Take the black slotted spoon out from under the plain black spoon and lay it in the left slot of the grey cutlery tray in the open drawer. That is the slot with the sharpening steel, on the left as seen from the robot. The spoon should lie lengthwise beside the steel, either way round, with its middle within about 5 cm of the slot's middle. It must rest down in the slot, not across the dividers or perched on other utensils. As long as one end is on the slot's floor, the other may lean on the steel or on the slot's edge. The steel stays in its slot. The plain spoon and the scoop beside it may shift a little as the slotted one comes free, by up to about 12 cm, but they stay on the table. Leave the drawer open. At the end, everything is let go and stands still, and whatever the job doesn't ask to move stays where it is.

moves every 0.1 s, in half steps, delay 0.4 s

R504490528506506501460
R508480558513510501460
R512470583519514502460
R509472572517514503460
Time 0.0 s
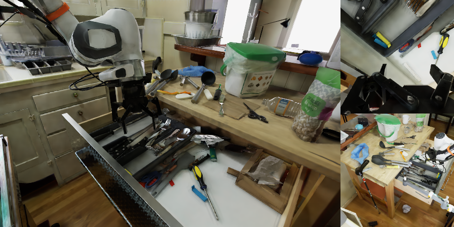C527 R480579363516595475598487513088e380446355

R509470572517516503464
R510468574519518504473
R510464586522520506482
R508470568517516504491
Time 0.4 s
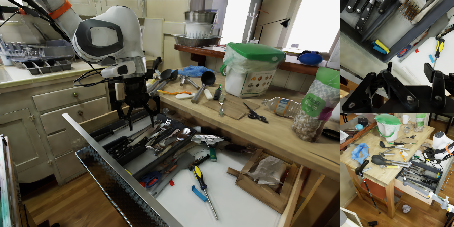C527 R481577372516597480599485508058e380446356

R509468572517516504500
R510468574519518504500
R510464586522520506500
R510470567517516504500
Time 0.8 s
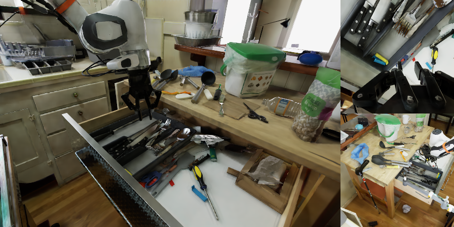C527 R482573383515598488599485500031e380446356

R511472569515516505500
R512474573517516504500
R515472587519518504500
R513478569513516505500
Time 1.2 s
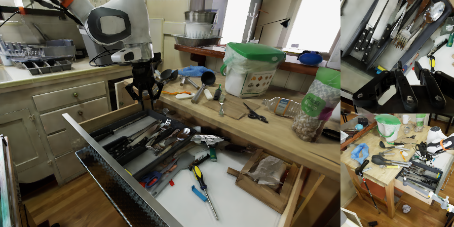C527 R484569394514599496599486493031e380447357

R513478571513516505500
R514480577513516505500
R517478588517518504500
R515482570513514503500
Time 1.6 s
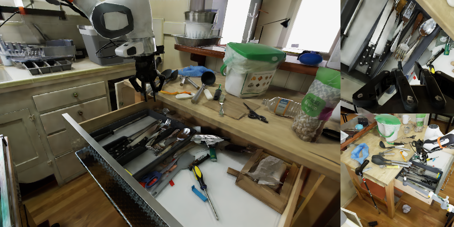C527 R485566404513599503598488486031e380447359

R516486574513514503500
R515488581513514505500
R516486593515514505500
R515490572511512506500
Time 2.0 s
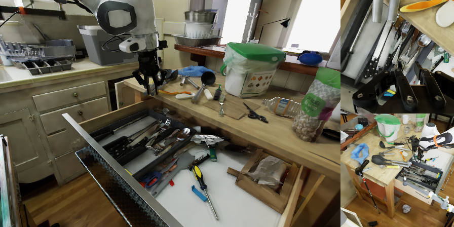C527 R486562416513599511597490478031e381449363

R516494576511512506500
R518496582511512506500
R520494594513514505500
R516496576509512504500
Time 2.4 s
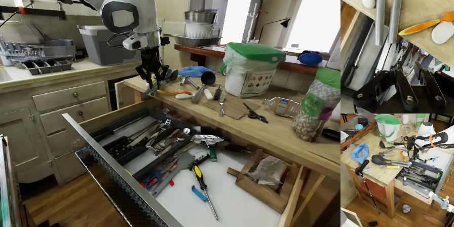C527 R487561428513598517596492473031e381451368

R517498580509510504500
R518502586511510504500
R520500592511512506500
R518502576509510506500
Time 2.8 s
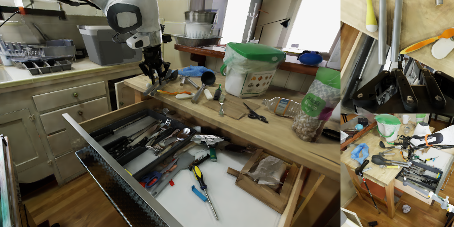C527 R489560439514597522595494468031e382455373

R517502570509510504500
R515500562509508504500
R515500558509508504500
R513498552507506505500
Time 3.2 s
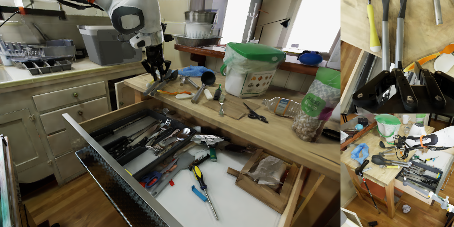C527 R490560449514596525594495465031e383458378

R512498545507506505500
R510498539508506507500
R507498533506506507500
R507498531506506507500
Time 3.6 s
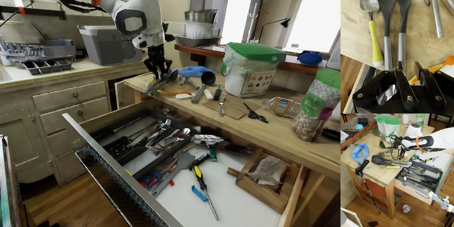C527 R492560458515595528592496462031e385462382

R507498531505504505500
R507498531507504505500
R503498526505504505500
R504498520505504505500
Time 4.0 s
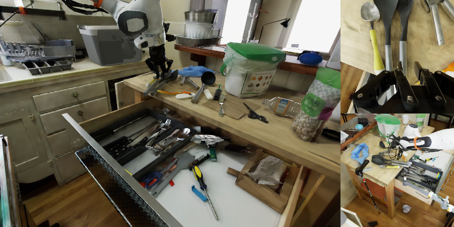C527 R493560461515595528592497461031e386464384

R503498516505504505500
R503498512505502505500
R503498512503502505500
R502498510503502505500
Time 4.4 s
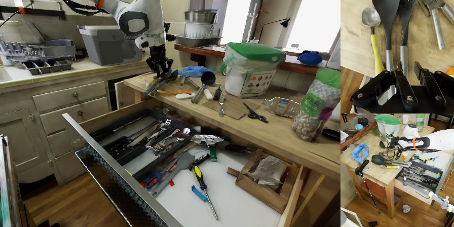C527 R493560464516594529592497460031e386465385

R502498510
R501498506
hold
hold
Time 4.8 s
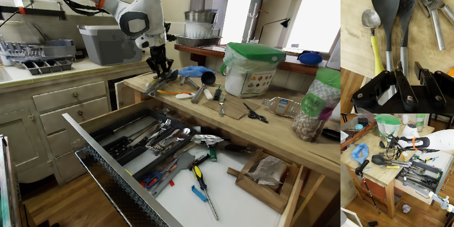C527 R493560464515594530591498460031e387465385

hold
hold
hold
hold
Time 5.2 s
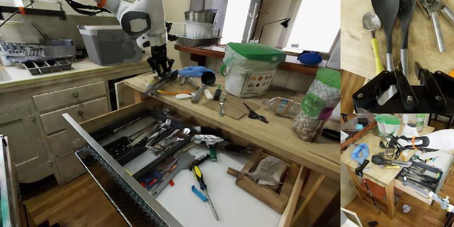C527 R493560465514594531591500459031e388466386

R502520508500496500500
R505536515500494500500
R508542519500492498500
R512544518500492498500
R516540515501494496500
R516532515501494496500
R515520511501494494500
R515514511501494494500
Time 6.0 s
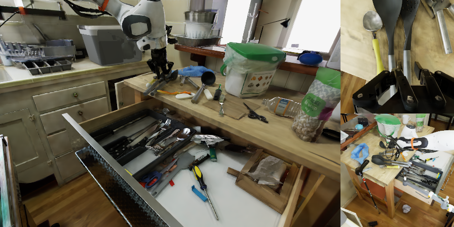C527 R493564467512594531591502460031e389468387

R514512509503496493500
R512514510503496493500
R514516509503496493500
R514518509503496493500
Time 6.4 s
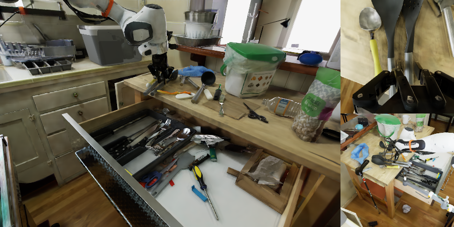C527 R493570469511595530592502460031e391472389

R512514508501496494500
R511510506501496494469
R511504506501496494469
R509500504503496493472
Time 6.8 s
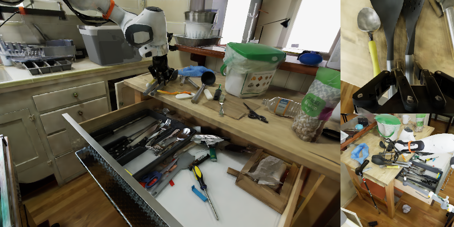C527 R494572470511595531592502460031e391473390

R509498504503496493481
R509498502503496493482
R508500500501496496482
R506500499
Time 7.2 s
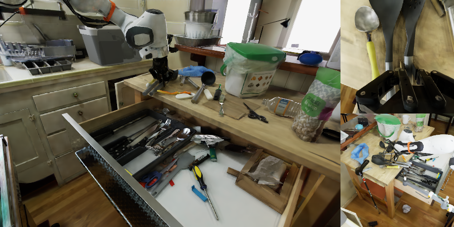C527 R494573470511595530592502460019e392474391

hold
hold
hold
hold
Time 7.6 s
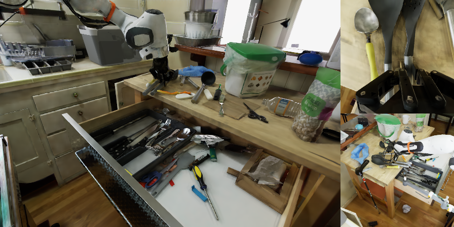C527 R495573471512594531592500462019e392474391

hold
hold
hold
R498486490497506503490
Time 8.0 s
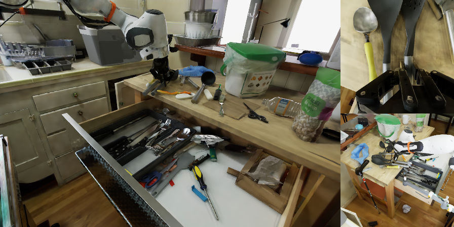C527 R496573470513594531593500462019e392474391

R500472480491514504490
R496444464491518504490
R491418451491518504490
R477396440493516506490
R462384428495516505490
R437404415498514509490
R415428408498512511490
R400454407499510515490
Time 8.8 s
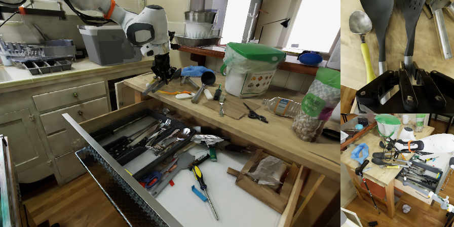C527 R498568468515595529590499457019e391472390

R392476407499508515490
R390488407499508515490
R391494409499508513490
R411496429500508510490
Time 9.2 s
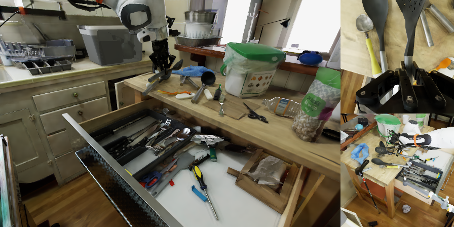C527 R494553459516595529588500452019e385462382

R410494431502506510490
R409494429502506510490
R404494422502508510490
R417494438502506510490
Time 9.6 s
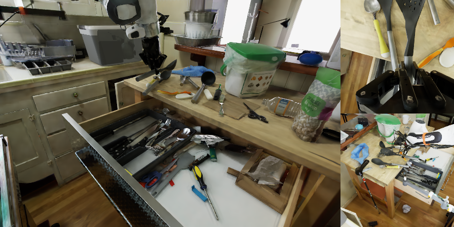C527 R483552448512595528587504450019e379453371

R411494437504506511490
R409494436507506513490
R403496429507506513490
R416496444507504513490
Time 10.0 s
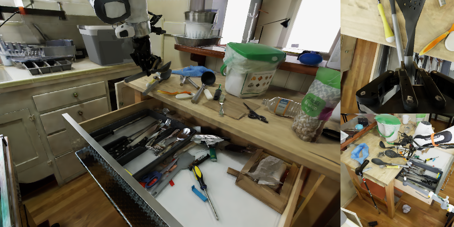C527 R474551440510596527585505448019e377447360

R411494446509504512490
R408494444509504512490
R403496437508506510490e484498360
R422496449508506509490e477500394
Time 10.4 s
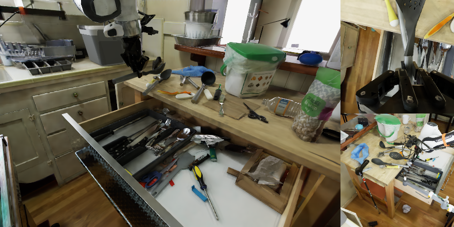C527 R465551432508596526584508446019e377443344

R424496443506506509490
R425498436502508508490
R419502427500508510490e438504419
R432502439498506509490
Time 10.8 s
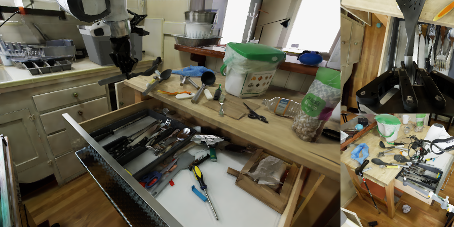C527 R455551425503596529583514446019e377442329

R428504433497508513490
R423506428493510516490
R418508423492512518490e431508447
R429506435493510516490
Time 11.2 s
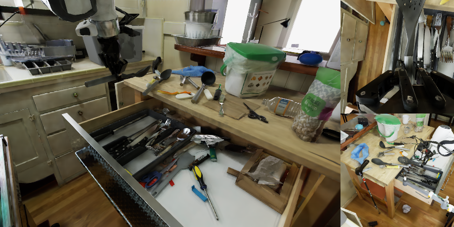C527 R447551418501596529582516444019e371442320

R436506442495510515490
R442506449495510513490
R445506452495510513490e447506481
R450506456495510513490e447504491
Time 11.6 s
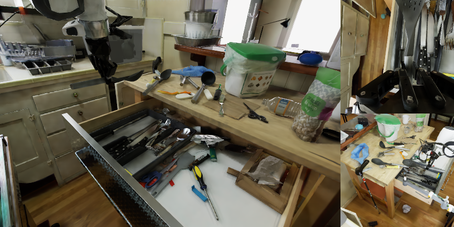C527 R439552409497596526579519442019e365442315

R457504460494508511490
R462504465494506509490
R467504468496504509490
R467504470496504509490e462504502
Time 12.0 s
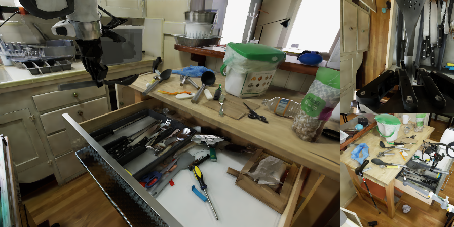C527 R433553404493597524576521438019e359442313

R467504472498504509490e457504507
R467504470496504509490
R472502475497502507490
R477500478499500506490
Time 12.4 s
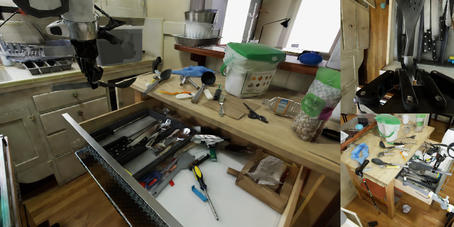C527 R431554401491597522574521436019e355443314

R480498484e475504499
R481498486e477504499
R481500486
R483500485
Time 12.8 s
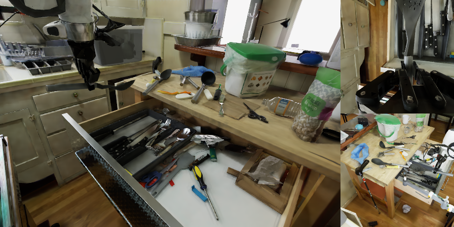C527 R429554399490597521573522435019e351442316

R485500487
R490498492
R493498495
hold
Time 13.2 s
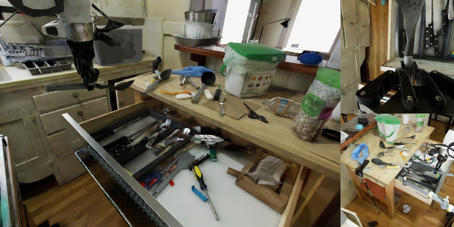C527 R428554399488597521573523436019e350443317

hold
hold
hold
hold
